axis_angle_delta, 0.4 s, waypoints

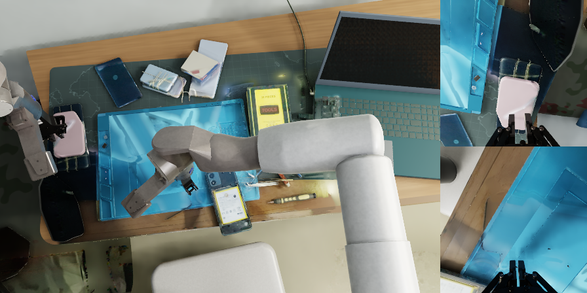R 372 23 19, 0 0 -100, 89 45 0, 3. L 530 296 104, 0 0 -100, -17 99 0, 14. Camera 153 -23 969, 30 -6 -95, -21 -98 0

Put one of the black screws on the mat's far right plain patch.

right position: 11.4 -11.1 1.5; rotation: -0.10 -0.29 0.95 0.6; gripper: 0.0
left position: 0.0 0.0 0.0; gripper: 1.4
